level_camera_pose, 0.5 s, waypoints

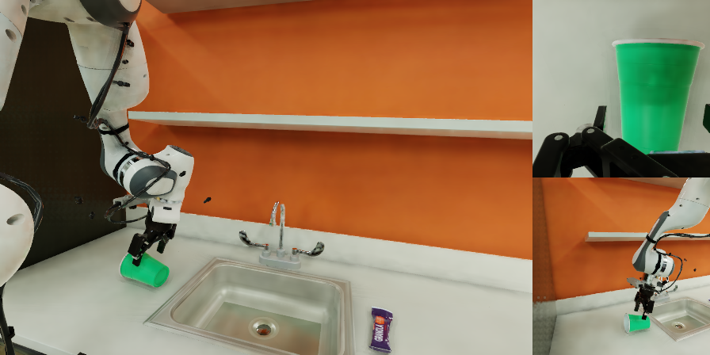R -332 371 716, -32 94 10, 33 2 94, 88. Camera 560, 1 16 99, 100 -4 0
R417593429468594510533502594088

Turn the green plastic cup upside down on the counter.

R420594427434570526537500593086
